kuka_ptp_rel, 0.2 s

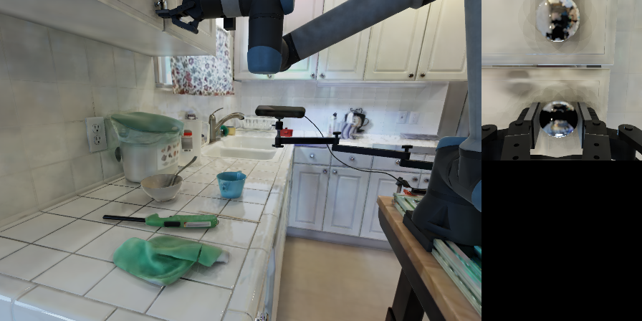R joints -187 -76 100 -204 -84 90, 719 70 520, 100 -3 0, 0 0 -100, 31. Camera 386 635 304, 23 -94 -25, -97 -24 2

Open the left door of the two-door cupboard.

PTP_REL {A1 0.26, A2 -0.68, A3 0.83, A4 -0.09, A5 -0.76, A6 -0.07}
GRIP(18.1)
